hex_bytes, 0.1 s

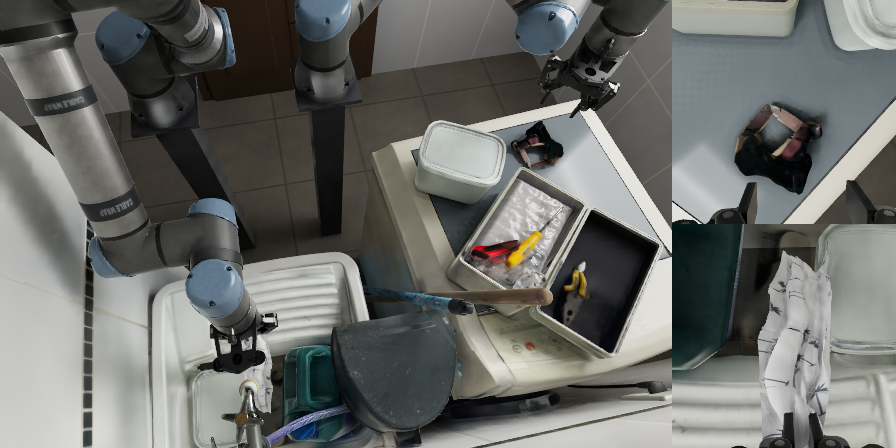R -178 878 126, -1 100 -8, -98 -2 -18, 13. L 474 702 575, 0 100 0, -83 0 56, 63. Camera 1122, 0 92 40, 100 0 0

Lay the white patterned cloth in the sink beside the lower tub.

800800800807801809FFD800800800800800800462
